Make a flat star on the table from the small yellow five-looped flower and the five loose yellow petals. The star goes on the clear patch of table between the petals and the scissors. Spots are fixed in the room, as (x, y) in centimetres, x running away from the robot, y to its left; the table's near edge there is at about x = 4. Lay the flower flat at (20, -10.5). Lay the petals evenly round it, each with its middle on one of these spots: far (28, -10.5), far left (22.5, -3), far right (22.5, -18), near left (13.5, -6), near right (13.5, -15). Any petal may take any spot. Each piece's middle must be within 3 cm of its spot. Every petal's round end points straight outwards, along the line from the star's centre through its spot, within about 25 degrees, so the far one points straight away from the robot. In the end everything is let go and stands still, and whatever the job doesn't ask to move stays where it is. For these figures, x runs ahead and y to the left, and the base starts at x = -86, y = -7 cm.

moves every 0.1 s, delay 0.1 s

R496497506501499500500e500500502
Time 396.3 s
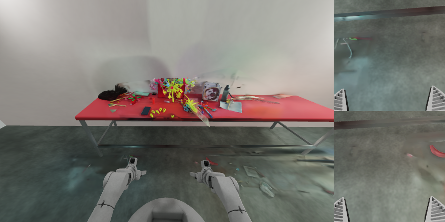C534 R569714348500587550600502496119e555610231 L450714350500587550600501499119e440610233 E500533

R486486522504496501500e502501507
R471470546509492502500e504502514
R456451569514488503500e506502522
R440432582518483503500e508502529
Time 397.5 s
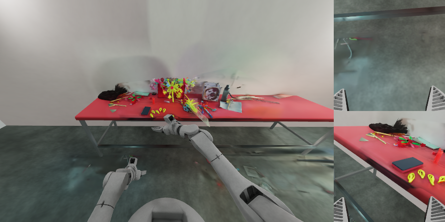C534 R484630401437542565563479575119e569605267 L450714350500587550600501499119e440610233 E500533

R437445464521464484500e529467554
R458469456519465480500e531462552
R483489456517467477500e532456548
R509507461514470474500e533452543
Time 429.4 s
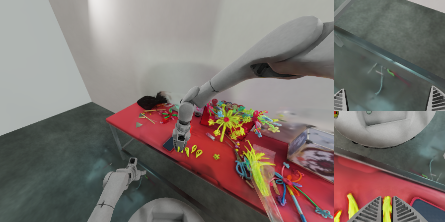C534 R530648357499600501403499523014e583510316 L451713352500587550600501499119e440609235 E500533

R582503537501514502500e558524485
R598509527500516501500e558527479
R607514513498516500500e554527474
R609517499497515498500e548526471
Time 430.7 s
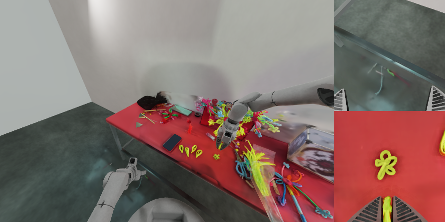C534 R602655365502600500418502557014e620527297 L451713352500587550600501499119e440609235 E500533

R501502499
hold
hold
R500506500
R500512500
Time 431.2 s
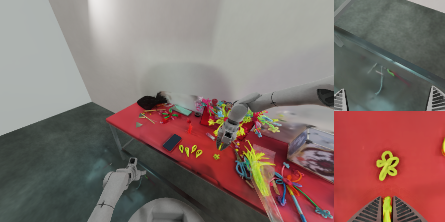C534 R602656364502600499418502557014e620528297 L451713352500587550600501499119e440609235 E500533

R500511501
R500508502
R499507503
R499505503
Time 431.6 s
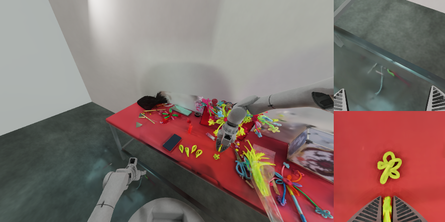C534 R602659363502600499418503556014e619530298 L451713352500587550600501499119e440609235 E500533

R500503503
R500501503500500501514
R499500502500500501514
R498490501500500500506
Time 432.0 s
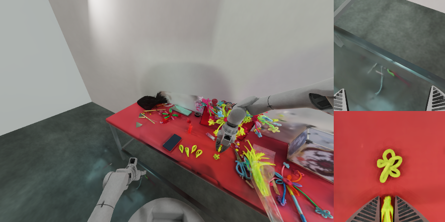C534 R603660364502600499418503557022e619530298 L451713352500587550600501499119e440609235 E500533

R497479501
R501474503501501500495
R502475502501501500495
R502484502
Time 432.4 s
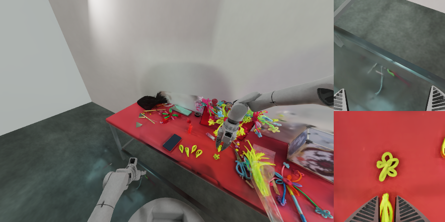C534 R602653364502600499417503556022e620527297 L451713352500587550600501499119e440609235 E500533

R502493502
R502499499
hold
hold
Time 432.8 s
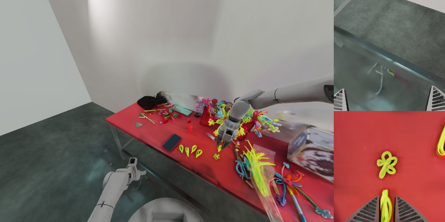C534 R602651364502600500417502556020e620525296 L451713352500587550600501499119e440609235 E500533

hold
hold
hold
R488500504e495499505
R457501510501499502500e484495515
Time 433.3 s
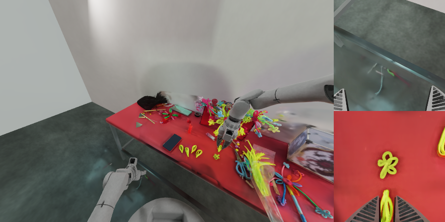C534 R601650364502600499418502557020e619525297 L451713352500587550600501499119e440609235 E500533

R421504511502498502500e470491526
R402508502501497501500e459489532
R405511489500497499500e454489531
R423512482499497498500e457492525
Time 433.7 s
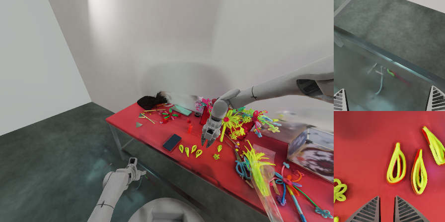C534 R571652367500600500417500556020e609521306 L451713352500587550600501499119e440609235 E500533

R452510483499498498500e470495516
R479505492e486499507
R493502498
R496501500
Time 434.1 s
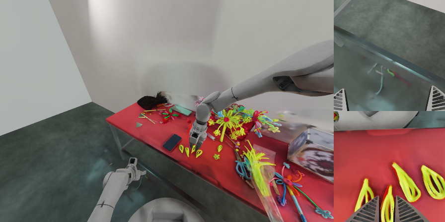C534 R555655362503600499417503555020e599519312 L451713352500587550600501499119e440609235 E500533

R496501500
R496501500
R497501500
R498501500
hold
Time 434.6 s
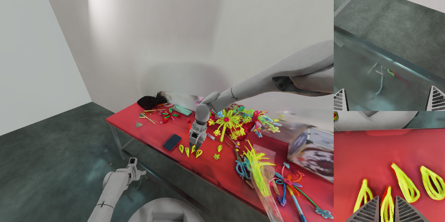C534 R555655362502600499416502555020e599519312 L451713352500587550600501499119e440609235 E500533

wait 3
R500506499
R500512498
R501512499
R502510500
R503508501
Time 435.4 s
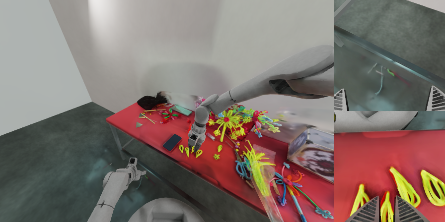C534 R554659362502600499417502555020e598521313 L451713352500587550600501499119e440609235 E500533

R503506501
R503504501
R503503501500499499495
R503502501500500499495
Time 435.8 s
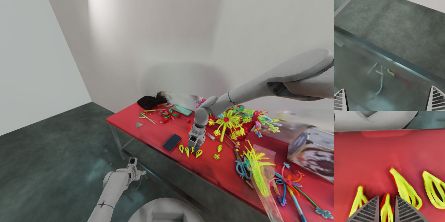C534 R554661362502600499417502555019e598523313 L451713352500587550600501499119e440609235 E500533

R503501500500500500495
R503501500500500500495
R502501500500499500495
R502500500500499499495
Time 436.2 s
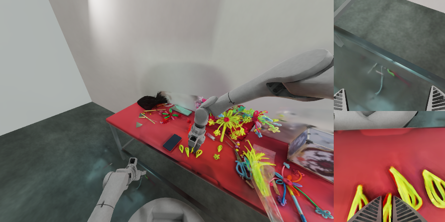C534 R554661362502600499417502555013e598523313 L451713352500587550600501499119e440609235 E500533

R502501499500500500495
R502501500500500500495
R502479500500500500508
R502458500
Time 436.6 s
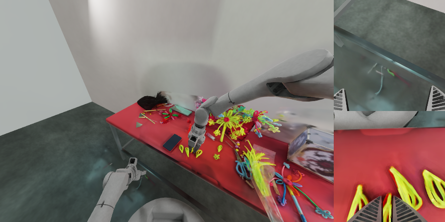C534 R554660362502600499416502555013e598522313 L451713352500587550600501499119e440609235 E500533

R500466502500516500500
R499486503501532500500
R501497504501538499500
R501498503501538499500
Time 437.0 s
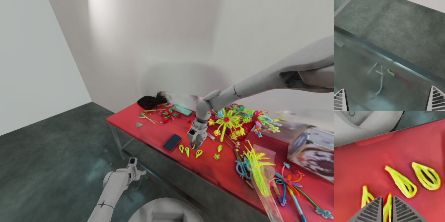C534 R554651361501600498436502577013e600517311 L451713352500587550600501499119e440609235 E500533

R501499502501537499500
R502501500500537500500
R503501500500538500500
R504501500500538499500
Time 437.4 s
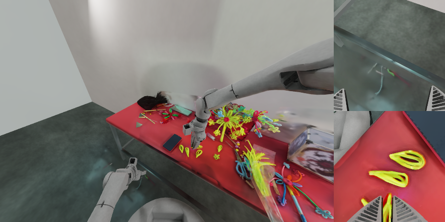C534 R553650361500600498479502598013e600518312 L451713352500587550600501499119e440609235 E500533

R504502500500538499500
R505503499499538499500
R507503498499538499500
R506503498499538499500
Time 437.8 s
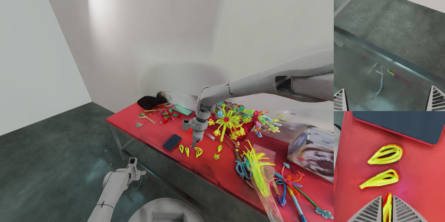C534 R551650362498600499541502591013e599526313 L451713352500587550600501499119e440609235 E500533

R507504497498538498500
R507504497499538498500
R505502499500522499500e502498499
R503500503500508500500e501493500
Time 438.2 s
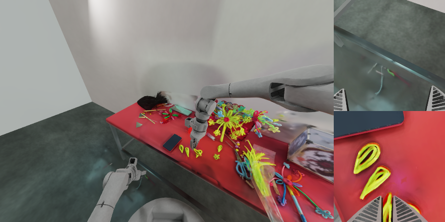C534 R552651361499600497580503561013e599533313 L451713352500587550600501499119e440609235 E500533

R499496506
R498497503
R499498502
R499498502
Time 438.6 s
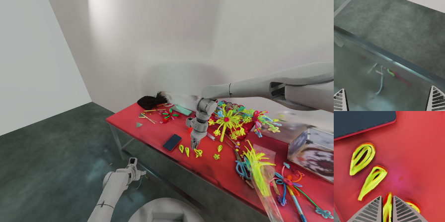C534 R553651361499600498582503557013e599532313 L451713352500587550600501499119e440609235 E500533

R499498502
R499498501
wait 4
R508500500501502500500e506498497
R528501499502508499500e520493490
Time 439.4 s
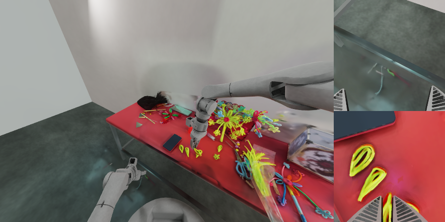C534 R553650362499600498582502557013e601531312 L451713352500587550600501499119e440609235 E500533

R554502496503516498500e537489479
R569502490503522499500e548486468
R571503478503526500500e552487458
R562504467502528501500e550491451
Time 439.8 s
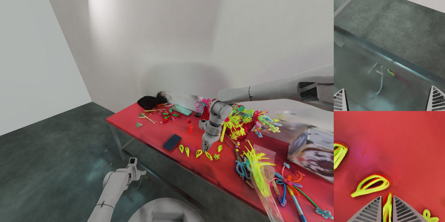C534 R571652357501600500591499541013e611528305 L451713352500587550600501499119e440609235 E500533

R545505461500527503500e542496451
R528505464499523503500e530500459
R514503477500515503500e518501473
R504500492500506502500e508500488
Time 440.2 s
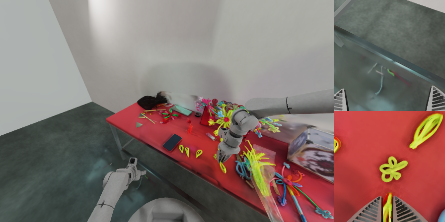C534 R591655340499600499600501504013e628526286 L451713352500587550600501499119e440609235 E500533

hold
hold
R500501498
R500501498
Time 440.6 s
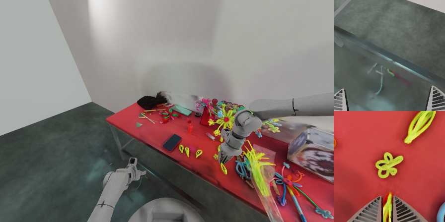C534 R592655339498600499600502501013e629526283 L451713352500587550600501499119e440609235 E500533

hold
R500507499
R500512499
R500512501
R500509503
R500508503
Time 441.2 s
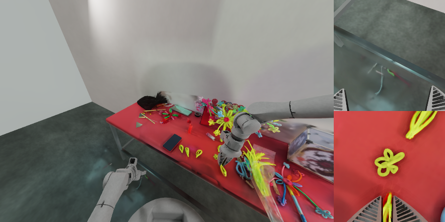C534 R592659338497600498600503500013e629527284 L451713352500587550600501499119e440609235 E500533

R500506503
R500503503
R500501503501500499514
R500500504501500499511
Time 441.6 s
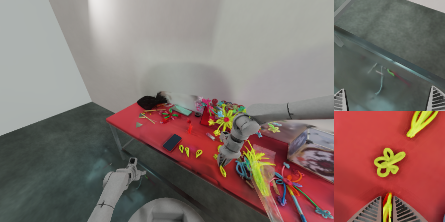C534 R592660338498600498600502500016e629528284 L451713352500587550600501499119e440609235 E500533

R500480502501500500512
R500461501501500500507
R501470501
R501489502
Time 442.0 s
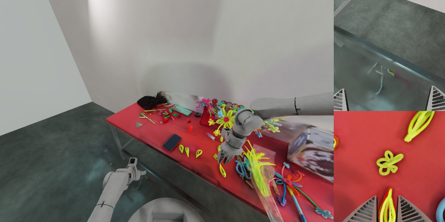C534 R591652339498600500600502500028e630525282 L451713352500587550600501499119e440609235 E500533

R502499498
R501500497
R501500497
R502500497
R501500498
hold
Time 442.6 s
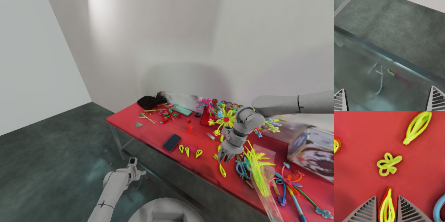C534 R592650339498600500600502500029e630524282 L451713352500587550600501499119e440609235 E500533

hold
R497500504e497499506
R488500518501501498500e489498519
R473500534502502497500e477500535
R453504542502502497500e465503546
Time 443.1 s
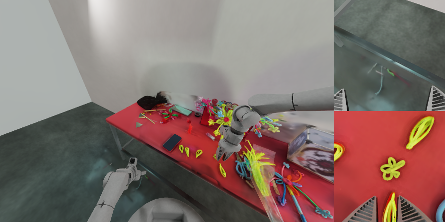C534 R588650344499600500600501499029e627524287 L451713352500587550600501499119e440609235 E500533

R434510538501502498500e455509551
R418515527500502500500e449516548
R413517513499501501500e449520539
R422516501498501502500e456520529
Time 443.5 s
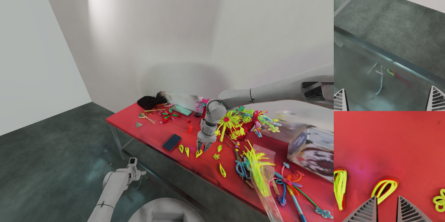C534 R560652359500600501600500495029e611527305 L451713352500587550600501499119e440609235 E500533

R448512496e471515516
R478507498e487507507
R494503501
R498501503
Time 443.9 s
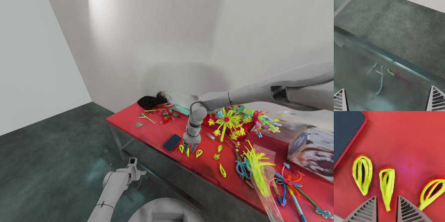C534 R543655358498600499600502495029e601531312 L451713352500587550600501499119e440609235 E500533

R499501502
hold
hold
hold
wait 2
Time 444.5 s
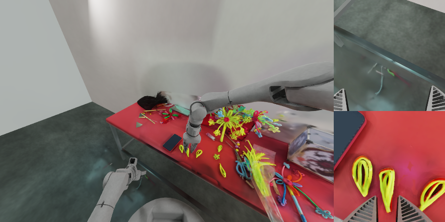C534 R543655359499600500600501494029e600532312 L451713352500587550600501499119e440609235 E500533

hold
R500506499
R501512498
R503512499
R503510499
R502509500
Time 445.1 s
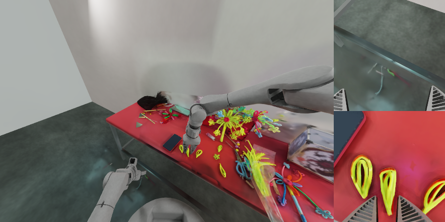C534 R543659358498600500600502494029e600533312 L451713352500587550600501499119e440609235 E500533

R502507500500500500495
R503505500500500500495
R504503500500500499495
R504502500500499499495
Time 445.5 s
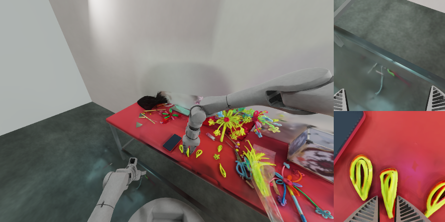C534 R542661358497600500600503494024e600535312 L451713352500587550600501499119e440609235 E500533

R503502500500499499495
R503502499500500499495
R503501498499500500495
R502501499500499500495
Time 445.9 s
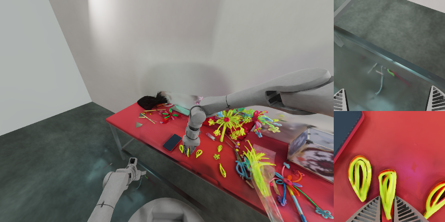C534 R543661359498600500600502494016e600535312 L451713352500587550600501499119e440609235 E500533

R501501499500499500495
R500500499500500500495
R500500500500500500495
R500500500500500500508
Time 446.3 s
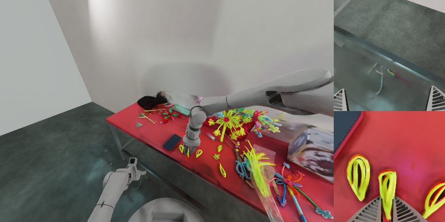C534 R543661358498600500600502495014e600534312 L451713352500587550600501499119e440609235 E500533

R500479501
R500457501
R500466503500486500500
R498485505501473500500
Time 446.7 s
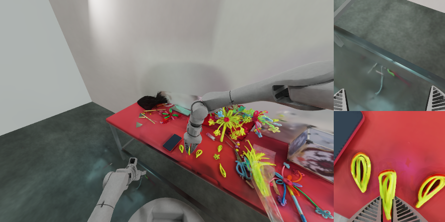C534 R544653357498600499600502498014e601531312 L451713352500587550600501499119e440609235 E500533

R498496501500468500500
R496497499500468501500
R497499497499468500500
R498500496499469500500
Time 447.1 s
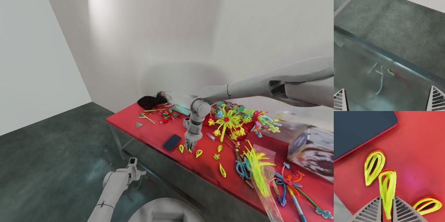C534 R544651359499600500591501542014e598529313 L451713352500587550600501499119e440609235 E500533

R498500496499482500500
R498500494498495500500
R498499499
R498499501
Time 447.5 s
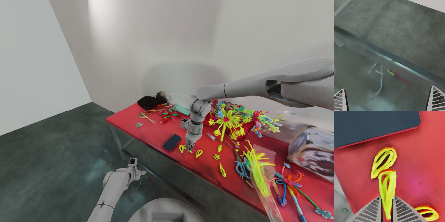C534 R544651357499600498580502560014e596530314 L451713352500587550600501499119e440609235 E500533

R498499501
R498499500
hold
hold
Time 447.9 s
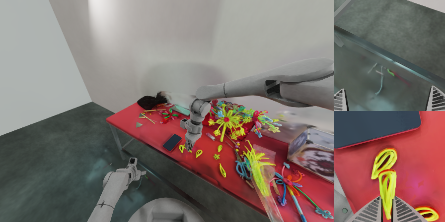C534 R544651357499600498580502560014e596530314 L451713352500587550600501499119e440609235 E500533

hold
R503501502e502499499
R513505507501501500500e505497498
R528509514501502500500e509493496
R539509522502503501500e512489495
R547506525503502501500e514486493
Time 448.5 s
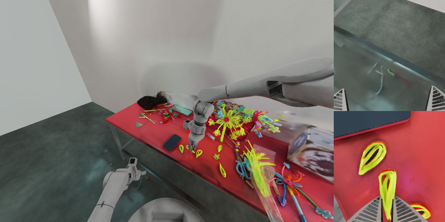C534 R552654359499600498580502560014e598529314 L451713352500587550600501499119e440609235 E500533

R551503523e514485493
R551499519501500501500e513486493
R547496515500499500500e511488493
R539495510e509490494
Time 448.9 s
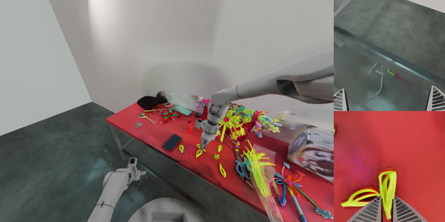C534 R573657364499600498580502560014e603524311 L451713352500587550600501499119e440609235 E500533

R524496507501499501500e507492495
R509496506e503496498
R502497505
R501498504
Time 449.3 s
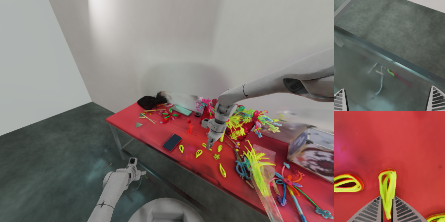C534 R581656365499600498579503561014e605522309 L451713352500587550600501499119e440609235 E500533

R501499503
R501499503
R501499503
R501499502
hold
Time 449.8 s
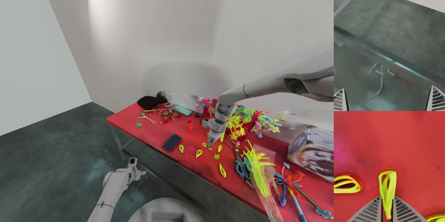C534 R581655366498600498579503561014e605521309 L451713352500587550600501499119e440609235 E500533

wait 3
R500506500
R500512500
R500513499
R500511499
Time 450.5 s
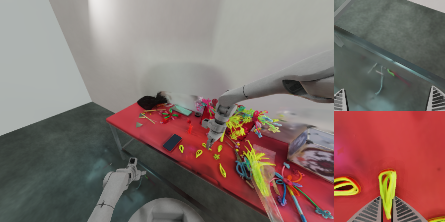C534 R581657367498600499579503561014e605523309 L451713352500587550600501499119e440609235 E500533

R501509499
R501507500
R500505500
R500503500500500499514
